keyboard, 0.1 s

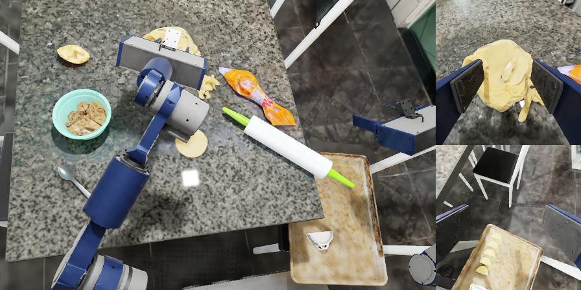R 467 633 345, -25 76 60, 92 0 39, 84. L -24 589 457, 8 66 75, 98 11 -19, 56. Camera 695, 12 92 36, 99 -13 0

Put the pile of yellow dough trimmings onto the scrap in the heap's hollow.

R> x1 L> d8 r2 s3 k1 e2
